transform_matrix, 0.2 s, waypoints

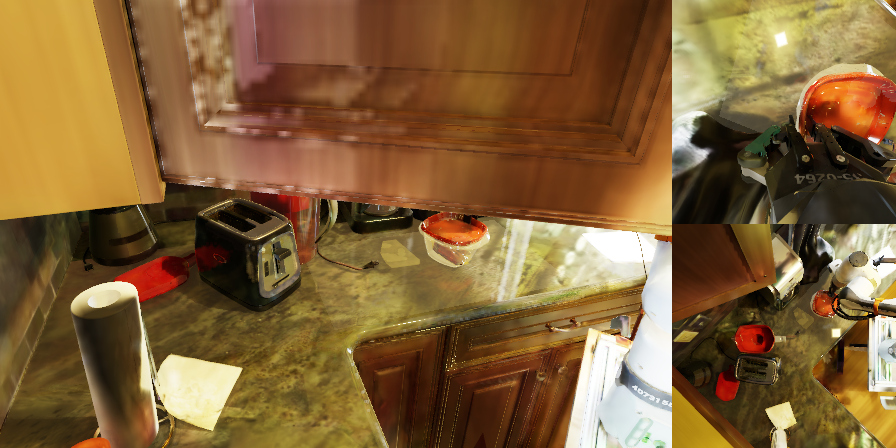R 452 -346 93, 0 0 -100, 25 97 0, 28. Camera 175 780 678, 47 -74 -48, -84 -54 0
matrix: -0.968 0.251 -0.004 0.452 0.251 0.968 0.002 -0.346 0.005 0.001 -1.000 0.093; gripper: 0.028

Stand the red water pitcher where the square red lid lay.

matrix: -0.969 0.248 -0.005 0.452 0.248 0.969 0.004 -0.345 0.005 0.003 -1.000 0.097
